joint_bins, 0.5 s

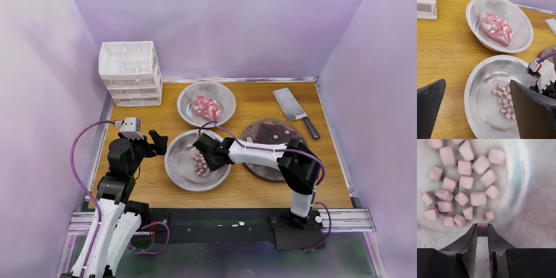R joints 58 107 72 -34 13 27, 224 19 47, 37 18 -91, 47 -88 2, 13. L joints -11 30 36 -19 4 -17, 251 236 247, 94 -25 -25, -17 -94 30, 86. Camera -169 45 965, 50 -1 -87, -1 -100 0

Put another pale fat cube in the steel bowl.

128 127 126 130 127 127 0 128 128 128 128 128 128 255
